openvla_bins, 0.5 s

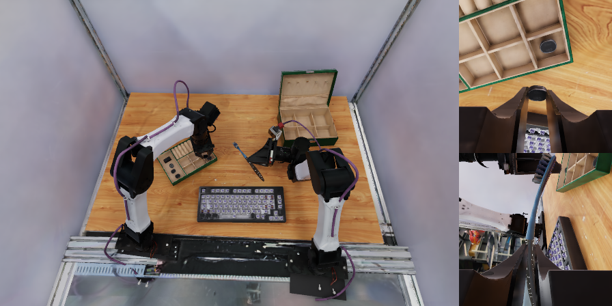R 80 20 960, -98 -15 10, 5 29 96, 9. L -99 5 1013, -1 29 96, 96 -27 9, 19. Camera 954, -3 -51 -86

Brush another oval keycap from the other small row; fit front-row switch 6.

128 128 128 128 129 128 0 159 115 113 143 179 177 0
